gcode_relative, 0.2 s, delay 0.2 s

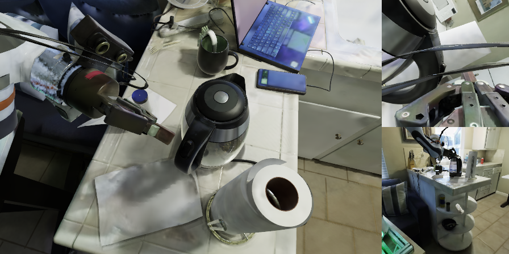R 799 -45 566, 85 -50 -20, -12 -54 83, 0. Camera 834 -187 876, 2 45 -89, 100 -3 1

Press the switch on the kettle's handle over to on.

G91 G1 X4.2 Y-0.8 Z-2.5 A-0.1 B0.1 C0.2 S0.5
